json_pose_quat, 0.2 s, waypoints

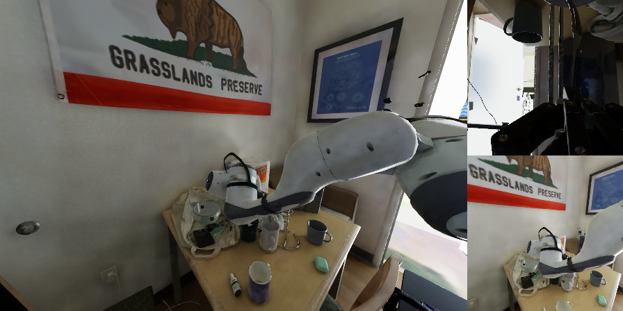R 617 51 250, -17 -89 -43, 98 -18 -2, 4. Camera 259 574 591, 77 -60 -22, -61 -79 2
{"arm": {"position": [0.617, 0.051, 0.250], "rotation": [0.337, 0.647, 0.545, -0.414], "gripper": 0.004}}

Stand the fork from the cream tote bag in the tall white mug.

{"arm": {"position": [0.618, 0.052, 0.204], "rotation": [0.339, 0.649, 0.544, -0.410], "gripper": 0.000}}
